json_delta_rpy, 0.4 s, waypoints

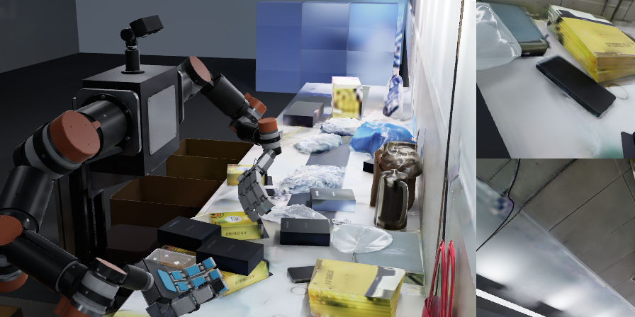R 420 -534 242, 81 34 47, 28 -94 19, 140, tips -102 -35 149, -164 -201 127, -133 -217 126, -105 -236 123. L 403 133 145, 70 -10 -71, 25 -89 38, 140, tips -104 37 147, -155 202 129, -125 218 129, -93 232 128. Camera 777 -1697 908, -24 92 -30, 97 25 0

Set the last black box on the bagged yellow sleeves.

{"right": {"position": {"x": 0.2, "y": 0.0, "z": 0.1}, "grip": 1.00, "thumb": {"thumb_x": 0.7, "thumb_y": -0.2, "thumb_z": 0.0}, "index": {"index_x": 0.3, "index_y": 0.4, "index_z": 0.3}, "middle": {"middle_x": 0.2, "middle_y": 0.3, "middle_z": 0.2}, "ring": {"ring_x": 0.1, "ring_y": 0.2, "ring_z": 0.1}}, "left": {"position": {"x": 79.5, "y": 127.7, "z": -47.5}, "rotation": {"roll": 11.3, "pitch": -7.3, "yaw": 7.4}, "grip": 0.98, "thumb": {"thumb_x": -0.1, "thumb_y": 0.0, "thumb_z": 0.0}, "index": {"index_x": 0.1, "index_y": -0.1, "index_z": 0.1}, "ring": {"ring_x": -0.4, "ring_y": 0.7, "ring_z": -0.4}}}
